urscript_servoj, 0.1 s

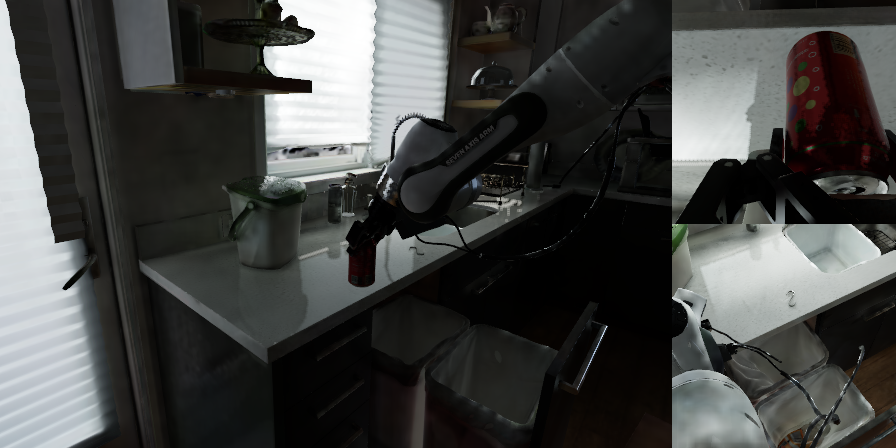R joints 1 6 6 -127 -2 165 1, 667 74 123, 52 5 -85, -11 99 0, 66. Camera 42 646 427, 75 -60 -28, -62 -79 1
servoj([0.0131, 0.1033, 0.0963, -2.2099, -0.0359, 2.8876, 0.0226])
rq_move(55)

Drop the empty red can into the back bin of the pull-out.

servoj([-0.0284, 0.0326, 0.0730, -2.2986, 0.0100, 2.9120, -0.0168])
rq_move(58)
